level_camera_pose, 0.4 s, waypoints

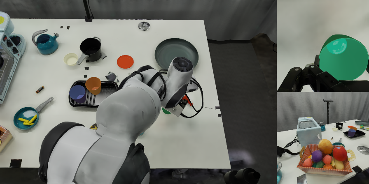R 153 906 391, 1 100 1, -83 0 56, 77. Camera 974, 0 89 45, 100 0 0
R538727348501600501417500556077

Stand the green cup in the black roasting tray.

R537718345499600497417501556037
